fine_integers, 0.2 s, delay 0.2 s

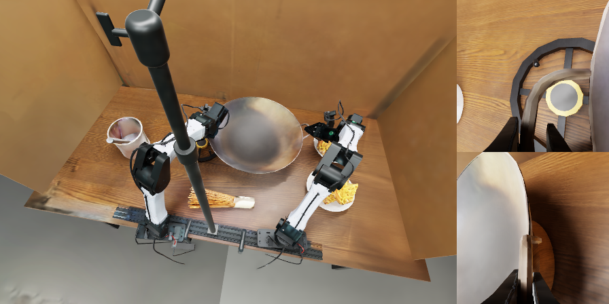R 466 -373 167, 56 65 -52, 15 -69 -71, 8. L 428 120 193, 58 38 -72, 10 -91 -40, 17. Camera -164 -45 984, 51 3 -86, 6 -100 0
46558,-37256,16669,-22105,1180,-7631,807,42818,12018,19294,-25763,446,-8509,1654

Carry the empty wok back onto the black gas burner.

46252,-32714,22998,-22261,1281,-8408,0,44478,16779,24664,-25705,1067,-9174,0
